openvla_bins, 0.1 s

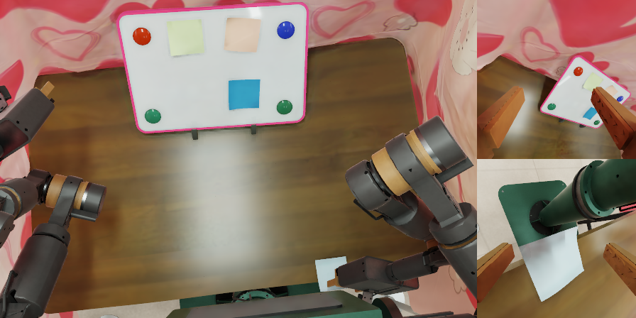R 246 291 1045, -46 40 79, -89 -26 -38, 72. L -351 -109 791, 11 -63 77, 82 -38 -43, 53. Camera 1132, 0 -17 -98

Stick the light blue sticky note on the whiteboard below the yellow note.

129 128 129 134 124 120 255 128 128 128 128 128 128 184
